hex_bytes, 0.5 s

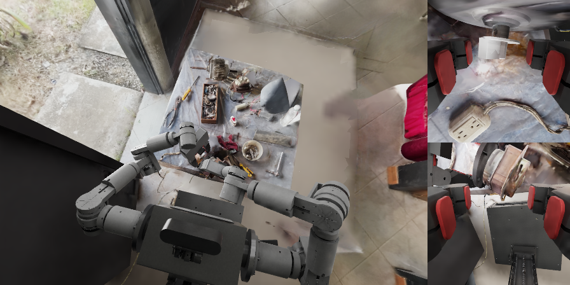R -10 1098 184, -20 96 17, 90 25 -35, 106. L -85 1268 307, 8 99 -7, -67 0 -74, 105. Camera 1303, 0 95 30, 100 0 0

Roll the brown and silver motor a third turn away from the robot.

7C87F880B7FC7F38600018387FF80C7FF7FE82700E
